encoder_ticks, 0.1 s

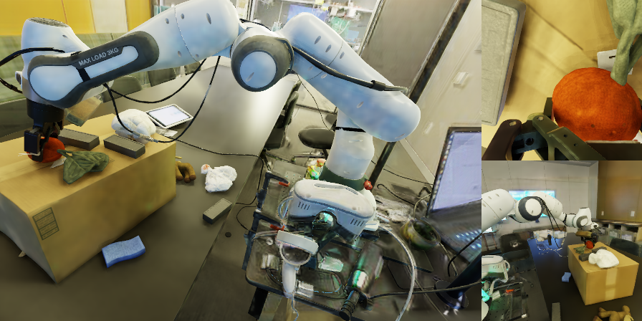R joints 22 61 -9 -55 10 132 -13, 815 255 289, 24 9 -97, -43 90 -3, 76. Camera 180 661 691, 17 -84 -52, -95 -28 15
2298,2742,1950,1419,2161,3554,1898,76

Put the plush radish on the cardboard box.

2285,2763,1969,1448,2172,3553,1873,85
